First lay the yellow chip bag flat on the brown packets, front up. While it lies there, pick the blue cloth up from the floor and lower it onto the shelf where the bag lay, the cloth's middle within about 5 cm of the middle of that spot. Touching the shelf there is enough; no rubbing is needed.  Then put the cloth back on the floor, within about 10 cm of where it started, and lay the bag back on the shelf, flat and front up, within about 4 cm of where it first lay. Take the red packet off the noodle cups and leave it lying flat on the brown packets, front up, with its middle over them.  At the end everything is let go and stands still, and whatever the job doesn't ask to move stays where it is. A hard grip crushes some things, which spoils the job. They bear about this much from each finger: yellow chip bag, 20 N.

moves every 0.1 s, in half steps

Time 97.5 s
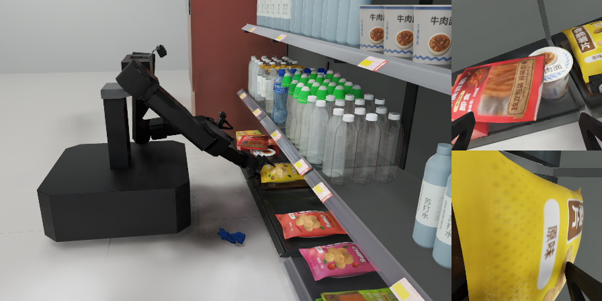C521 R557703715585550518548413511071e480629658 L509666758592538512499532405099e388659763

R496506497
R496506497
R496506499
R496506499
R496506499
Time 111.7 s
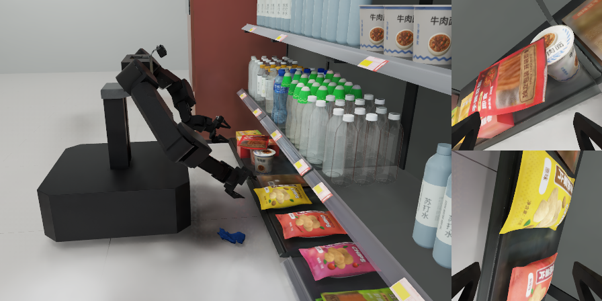C521 R524688636569562536555422529086e464605568 L504667759588543520488561422087e443610805

L494516499537508511495
L495514491537510509492
L496514487537512511495
L497512492537510511492e509502491
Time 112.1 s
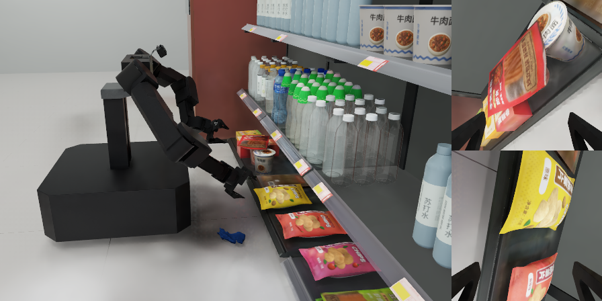C521 R524688636569562536555422529086e464605568 L501668758586545526477578442077e449607803

L499508494535510509495e501506496
L496508499533506506492
L490512499535506509495
L492516497535508511492
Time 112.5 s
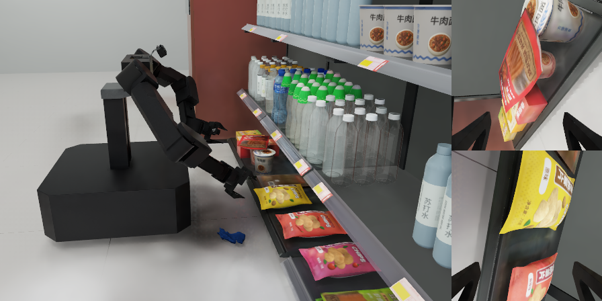C521 R524688636569562536555422529086e464605568 L498670759583544533468588464067e449606803

L499506490535510509495e494512497
L502504488529508506494e486518500
L497506496518502504500
L497508494510504503500
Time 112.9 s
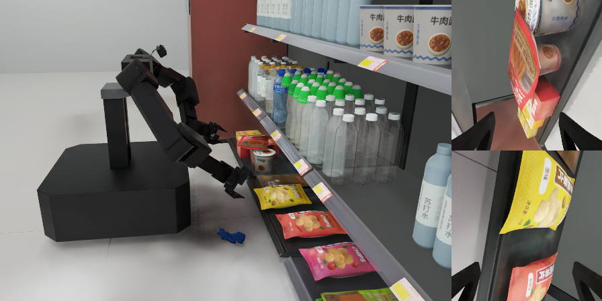C521 R524688636569562536555422529086e464605568 L498670758583542537462591483061e449607803

L501504494
L501504494
L501506494
L499506494
L499506494
L501502496
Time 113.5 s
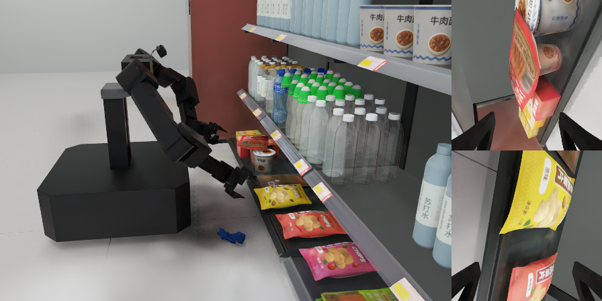C521 R524688636569562536555422529086e464605568 L498670758583541537462591484061e449607803

L500504498
L500504498
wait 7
L512512504503500494500
L523524507505500491500
